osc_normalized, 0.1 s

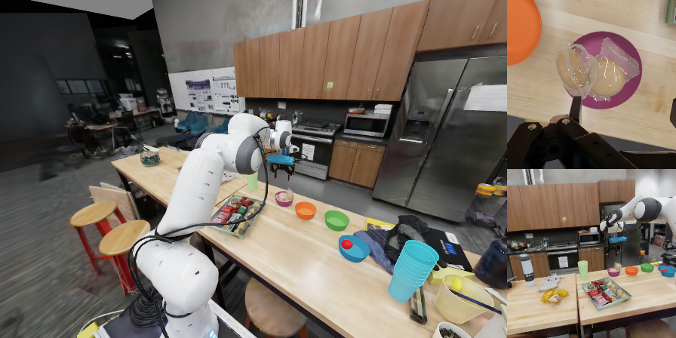R 723 17 179, -1 0 -100, -12 99 0, 77. Camera -127 -335 701, 75 49 -44, 52 -85 -5

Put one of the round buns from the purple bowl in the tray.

[0.006, -0.028, -0.016, 0.001, 0.000, -0.114, -0.76]
